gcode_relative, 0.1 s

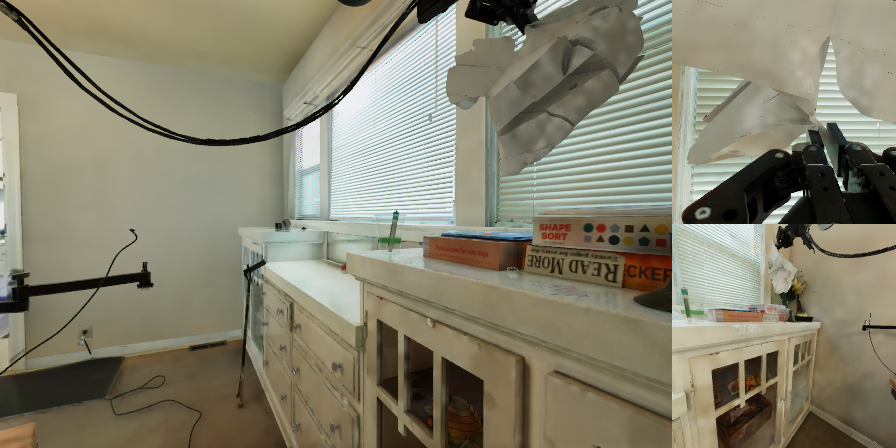R 783 -213 430, 88 -14 -45, 15 99 -1, 11. Camera 187 -447 114, 62 78 -3, 78 -62 -1

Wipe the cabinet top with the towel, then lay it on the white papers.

G91 G1 X1.9 Y-26.2 Z0.3 A-0.2 B-0.5 C-1.5 S0.0
